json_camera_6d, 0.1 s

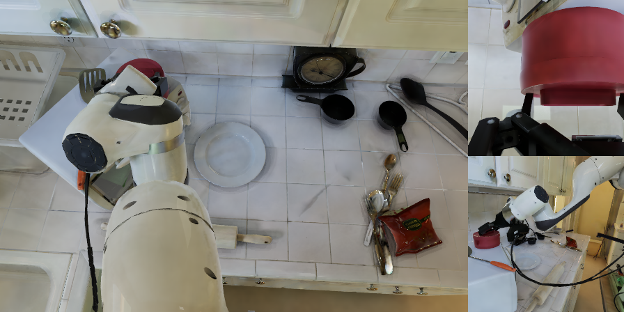R -224 -186 761, -1 -53 85, -100 3 1, 87. Camera 887, -1 -41 -91
{"arm": {"position": [-0.224, -0.186, 0.761], "rotation": [0.029, 0.845, 0.534, -1.000, 0.029, 0.008], "gripper": 0.087}}

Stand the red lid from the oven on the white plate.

{"arm": {"position": [-0.227, -0.195, 0.766], "rotation": [0.031, 0.840, 0.542, -0.999, 0.047, -0.016], "gripper": 0.087}}
